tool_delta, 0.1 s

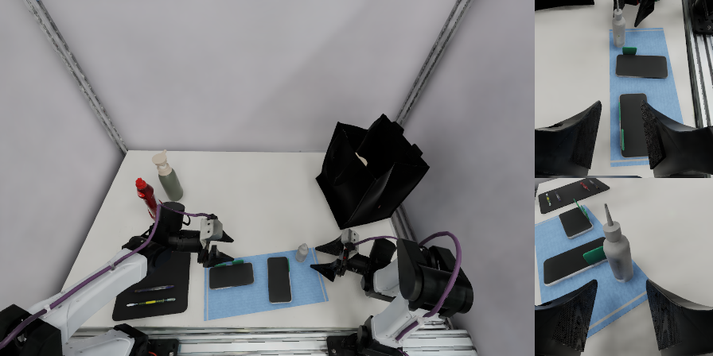R 176 788 302, -93 7 36, 36 15 92, 64. L -91 691 286, 93 34 10, 11 0 -99, 49. Camera 842, 2 79 62, 100 -2 0

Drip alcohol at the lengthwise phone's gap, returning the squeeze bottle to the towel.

R503505510504501484501 L500500500500500500501
